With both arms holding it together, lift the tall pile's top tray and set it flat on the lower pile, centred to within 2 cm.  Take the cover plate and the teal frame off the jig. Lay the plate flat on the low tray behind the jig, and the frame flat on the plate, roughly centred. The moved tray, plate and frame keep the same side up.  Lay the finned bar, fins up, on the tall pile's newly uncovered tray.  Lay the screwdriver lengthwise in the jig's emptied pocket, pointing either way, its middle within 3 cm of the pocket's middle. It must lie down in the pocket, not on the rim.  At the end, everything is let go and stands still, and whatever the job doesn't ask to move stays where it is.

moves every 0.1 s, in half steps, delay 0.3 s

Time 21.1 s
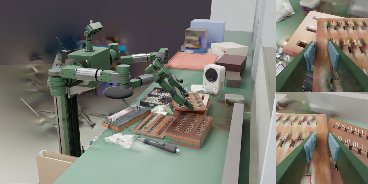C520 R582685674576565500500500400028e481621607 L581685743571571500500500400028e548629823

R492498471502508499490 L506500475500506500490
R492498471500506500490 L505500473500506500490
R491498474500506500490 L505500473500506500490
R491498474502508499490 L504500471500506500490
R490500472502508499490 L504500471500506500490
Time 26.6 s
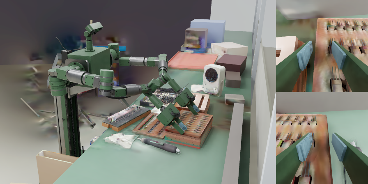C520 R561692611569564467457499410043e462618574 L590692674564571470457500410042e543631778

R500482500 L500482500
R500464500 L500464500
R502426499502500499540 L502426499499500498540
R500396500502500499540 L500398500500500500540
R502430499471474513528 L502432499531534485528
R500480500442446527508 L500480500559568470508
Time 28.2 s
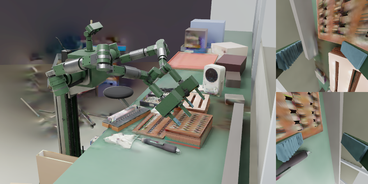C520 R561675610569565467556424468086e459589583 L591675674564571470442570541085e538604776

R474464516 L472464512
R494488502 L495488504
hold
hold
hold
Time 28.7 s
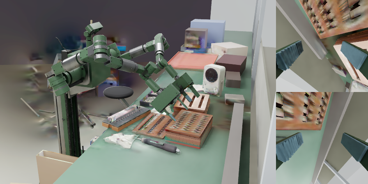C520 R557669614569565467568427498086e456581586 L585669675564571470464562570085e536595777

R488510513499496504500e500500500
R457534545500486517500e501506497
R414562586501474532500e502512493
R369580620502460542500e503516490
R328584636502448548500e503520486
R298572636502440552500e503524486
R279556624502434552500e503524486
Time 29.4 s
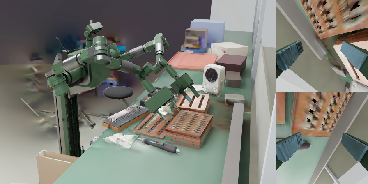C520 R543678626561575476579439509086e456582585 L585669675564571470464562570085e536595777

R272538604502434548500e503524486
R284520578502436542500e504522488
R312506551502442535500e503518490
R356500531502456525500e501514491
R414498514501474515500e501508496
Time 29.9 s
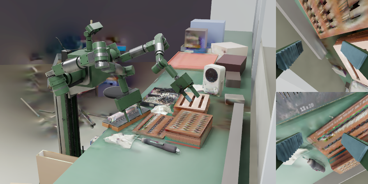C520 R488693658526597503579477558086e457588582 L585669675564571470464562570085e536595777

R470498505500490506500e499504498
R496500501
hold
hold
hold
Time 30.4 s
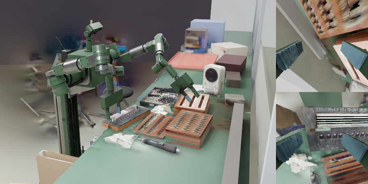C520 R462694664507599509562488577086e457590580 L585669675564571470464562570085e536595777

L494506502e501502502
L479518506506506504500e504506505
L457532511514514510500e508510510
L435544519520522514500e511514513
L414552527525528516500e513518519
L399556532526534518500e516522520
L384556538529542521500e517526524
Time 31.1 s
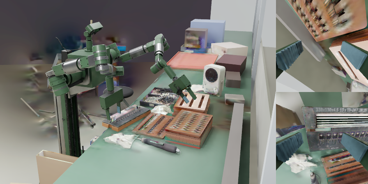C520 R462694664507599509562488577086e457590580 L579674677558576471467555577085e537597779

L375550547529546521500e518528526
L368544554527550522500e516530528
L366536559525556523500e516530528
L368528565523558522500e515530529
L375518566520558520500e514530527
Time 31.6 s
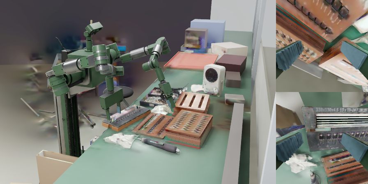C520 R462694664507599509562488577086e457590580 L549688687533591477493527596085e541603784

L386512567518556519500e511528526
L400506566513550519500e511526524
L415502560510544516500e508524523
L433498550506538511500e506520517
L452498537505528509500e504514511
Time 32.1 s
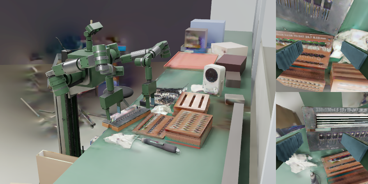C520 R462694664507599509562488577086e457590580 L516694704504599486541511590085e544610791

L474500522504516505500e502508506
L491500510501506502500e501504504
hold
hold
hold
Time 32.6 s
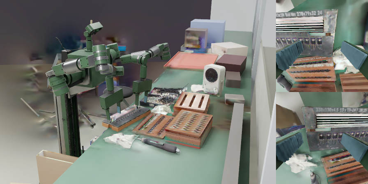C520 R462694664507599509562488577086e457591580 L503694714493599491562511577085e546614794

hold
R502510493 L499510496
R503518486500496500500 L496518495500496500500
R505522483 L494522494
R505524492 L496524495
R502526499 L499526496
R501522502 L499522498
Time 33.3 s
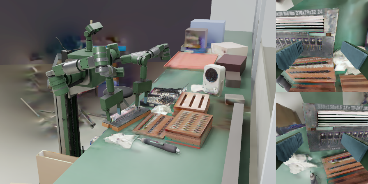C520 R462696663507599509561488578086e457592579 L503696714493599491561512578085e546616795

R501518502 L497516499
R503512503 L497512497
R504508505 L496510495
R505504509 L495504493
R508502510 L493500492
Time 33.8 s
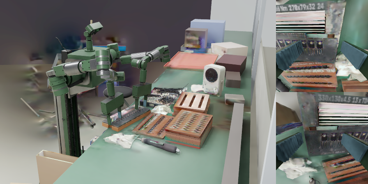C520 R463701662507599509561488578086e459596579 L502701713493599491561512578085e546619793

R508500510 L492500490
R505500509 L492500490
R505496507 L495496493
R504492505 L496494495
R503490503 L497490497
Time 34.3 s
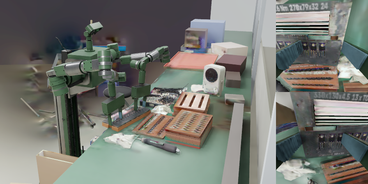C520 R464703663507599508561489578087e461597581 L501702712494599492561510578086e546619791

R503486503 L499486496
R503480503 L499480496
R505474502 L499474496
R503466503 L499466496
R504462505 L499462496
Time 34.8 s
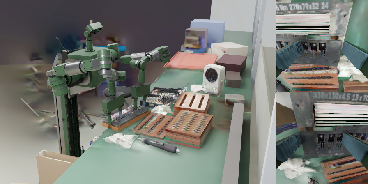C520 R464701664506600508561490579088e461595581 L500700712494600493561510579087e546618790

R506476504 L499478496
R503492503 L499492496
R503498503 L497498497
R503500503 L497500497
R503500503
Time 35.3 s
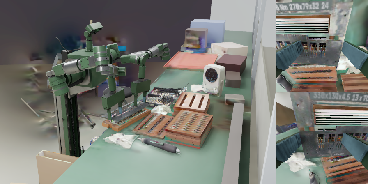C520 R464694664506600508561490578088e458592580 L501694712494600492561510578087e545614791

R503498503 L499498496
R504498505 L497498497
R504500505 L497498497
R511498500502498499500 L504498494498498501500
R519498495 L510500492
R524500491501496497500 L513502489498496501500
R526502491 L515502488
R529502492502496499500 L515502488500496500500
R529502492502496499500 L515502488500496500500
R528502490502496499500 L515502488498496501500
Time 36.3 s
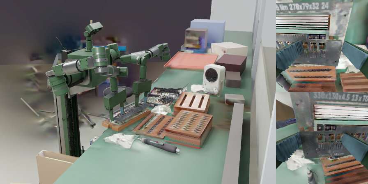C520 R468694662506599508559490580088e457593578 L503694711494600492559510580087e545614791

R528502490502496499500 L517502488498496501500
R523502494 L513502489
R523502494502498499500 L511502490498496501500
R525502493502496499500 L513502489
R527502492502496499500 L515502488499496503500
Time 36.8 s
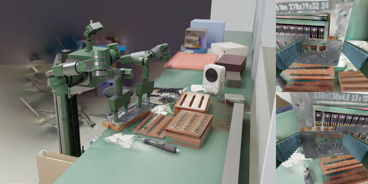C520 R474695658506599509556489582088e455595574 L508695709495600492556509582087e545614791

R529502492502496499500 L515502488499496503500
R529502492502496499500 L515504488498496501500
R527502492502496499500 L514502486498496501500
R523502494 L512502487
R523502494499496498500 L513502489498496501500
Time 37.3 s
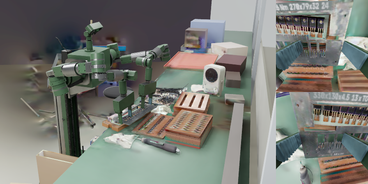C520 R480696656505599509553489584088e454598572 L512695707495600492553510584087e545615791

R525502493 L513502489
R527502492502496499500 L514502486498496501500
R529502492 L514502486500494500500
R528502490502496499500 L515502488
R527502492 L515502488498496501500
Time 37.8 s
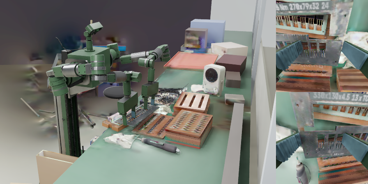C520 R487697652505599509550490586088e454600571 L516696705495600492550510586087e545616790

R524502496502496499500 L513502489
R523502494 L513502489498496501500
R525502493502496499500 L515502488
R527502492 L514502486498496501500
R527502492502496499500 L514502486
